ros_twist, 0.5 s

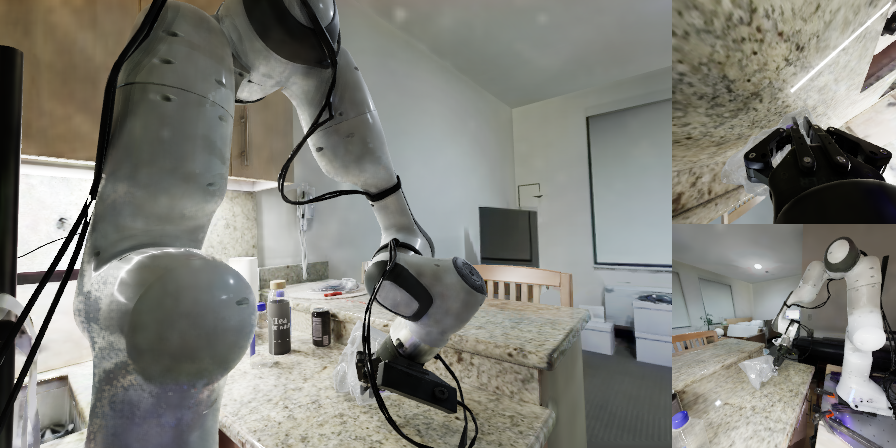R 422 85 58, 9 67 -74, -72 55 41, 17. Camera -103 -344 381, 72 69 3, 69 -72 -3

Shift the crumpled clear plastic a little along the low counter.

twist: {linear: {x: 0.000, y: 0.001, z: -0.018}, angular: {x: 0.00, y: 0.00, z: 0.00}}
gripper: {position: 0.000}
